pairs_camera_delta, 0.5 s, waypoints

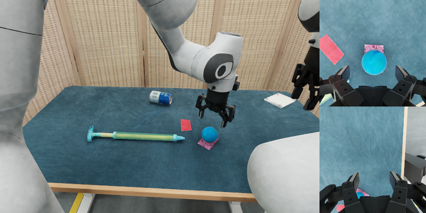R 426 -20 536, 0 84 55, -6 55 -84, 56. L 207 58 713, 0 82 57, 76 37 -54, 85. Camera 542, 0 -84 -55

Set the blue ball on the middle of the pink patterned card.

R: position x=+0 y=+0 z=+0 grip=+1 | L: position x=-2 y=-42 z=-36 rotation rx=-1.5 ry=-0.2 rz=+0.3 grip=+1
